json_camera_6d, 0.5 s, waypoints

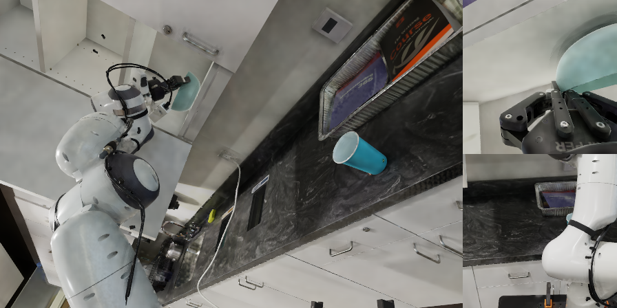R -170 -277 1048, 74 -40 54, -53 15 83, 7. Camera 541, -88 -42 -21
{"arm": {"position": [-0.170, -0.277, 1.048], "rotation": [0.413, 0.906, 0.098, -0.531, 0.152, 0.834], "gripper": 0.007}}

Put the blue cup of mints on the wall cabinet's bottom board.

{"arm": {"position": [-0.171, -0.277, 1.049], "rotation": [0.415, 0.904, 0.098, -0.534, 0.155, 0.831], "gripper": 0.040}}
